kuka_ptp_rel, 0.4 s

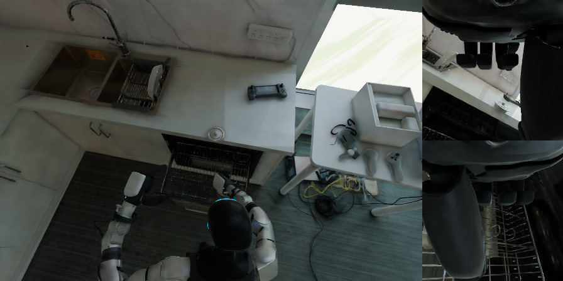R joints -72 -31 68 57 -88 -6 -7, 387 -72 -236, 49 -35 -80, -28 -93 23, 95, tips -7 -54 199, -6 -168 207, 2 -81 117, 27 -85 123, 49 -87 125. L joints 1 67 15 6 -18 -44 2, 310 204 138, 37 -85 -37, -82 -11 -56, 105, tips -30 -38 209, -28 -161 211, -24 -74 121, -47 -80 116, -69 -87 113. Camera 65 21 996, 43 0 -90, -4 -100 -1

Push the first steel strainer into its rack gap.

R: PTP_REL {A1 0.40, A2 -7.92, A3 -3.41, A4 -12.49, A5 9.68, A6 -10.34, A7 12.36}
R: GRIP(103.7)
R: SET_thumb({thumb_x 0.0, thumb_y 0.9, thumb_z -0.1})
